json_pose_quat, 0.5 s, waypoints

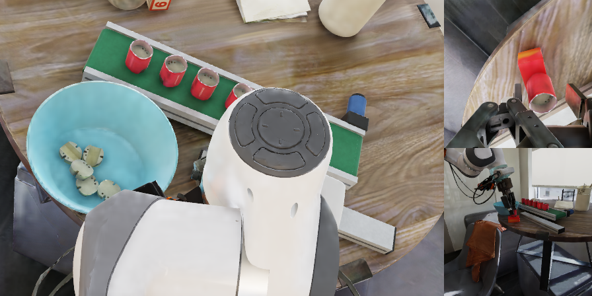R 502 -254 55, 9 -22 -97, 92 40 0, 55. Camera 298 0 711, 40 -34 -85, -14 -94 31
{"arm": {"position": [0.502, -0.254, 0.055], "rotation": [0.100, 0.545, 0.829, -0.067], "gripper": 0.055}}

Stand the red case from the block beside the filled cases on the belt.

{"arm": {"position": [0.501, -0.258, 0.060], "rotation": [0.108, 0.547, 0.827, -0.073], "gripper": 0.054}}
